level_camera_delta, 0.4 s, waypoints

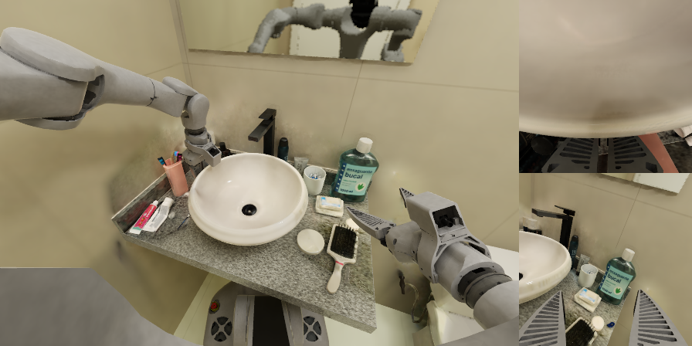R 275 367 343, -3 36 93, 94 -32 15, 118. L -230 544 639, -12 98 17, -61 6 -79, 13. Base. Camera 594, 0 63 78, 100 0 0

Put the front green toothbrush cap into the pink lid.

R500500500 L499502500500500500494 B500500500
